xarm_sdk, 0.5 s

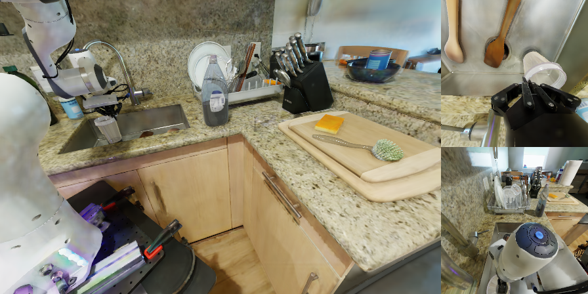R 419 576 150, 17 25 -95, -82 58 0, 6. Camera 53 -431 516, 65 53 -55, 59 -80 -7
arm.set_servo_cartesian([418.6, 575.7, 149.9, 179.9, 17.8, -125.2])
arm.set_gripper_position(59)

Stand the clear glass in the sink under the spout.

arm.set_servo_cartesian([418.4, 576.7, 143.0, 179.9, 17.8, -125.2])
arm.set_gripper_position(343)
